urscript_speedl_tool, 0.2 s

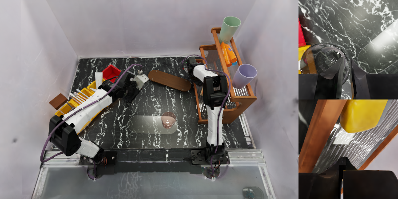R 349 925 654, 48 83 29, 66 -56 49, 0. L -104 775 468, 35 81 47, 69 12 -72, 7. Camera 947, -2 86 50, 100 2 0

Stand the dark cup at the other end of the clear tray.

speedl(in_tool([0.000, 0.006, -0.038, -0.30, -0.12, -0.14]), a=5) # right
rq_move(212) # right
speedl(in_tool([-0.066, 0.144, -0.031, -0.11, 0.11, 0.11]), a=5) # left
rq_move(255) # left
